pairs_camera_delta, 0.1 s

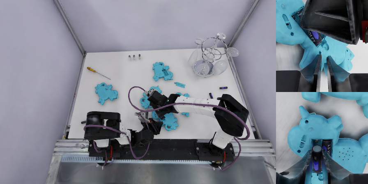R 126 127 938, -17 14 98, 83 -51 22, 13. L 129 181 908, 56 -56 60, 66 -14 -74, 8. Camera 934, -6 -49 -87

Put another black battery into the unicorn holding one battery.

R: position x=+9 y=+10 z=-2 rotation rx=-2.9 ry=+1.5 rz=-1.1 grip=-13 | L: position x=-12 y=+16 z=+22 rotation rx=-0.4 ry=-5.6 rz=+4.7 grip=+1
